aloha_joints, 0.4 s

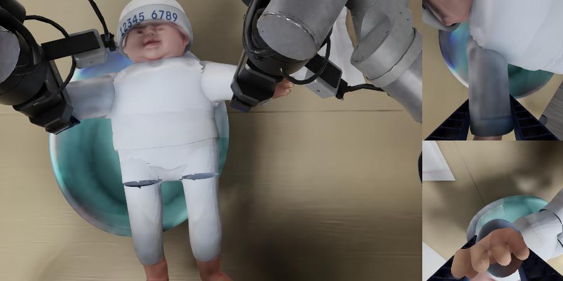R joints -81 -33 42 -76 -76 99 78, 438 -35 268, -2 14 -99, -92 39 7, 54. L joints -61 57 -29 -86 80 101 123, 432 226 255, 2 -22 -97, -93 -35 6, 53. Camera 181 30 1032, 23 -2 -97, -7 -100 0
[-1.066, 0.989, -0.506, -1.498, 1.392, 1.764, 2.139, 0.51, -1.415, -0.577, 0.736, -1.331, -1.335, 1.733, 1.368, 0.53]

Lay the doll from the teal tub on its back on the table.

[-1.047, 1.042, -0.608, -1.759, 1.446, 1.649, 1.810, 0.12, -1.387, -0.740, 0.813, -1.413, -1.455, 1.677, 1.234, 0.14]
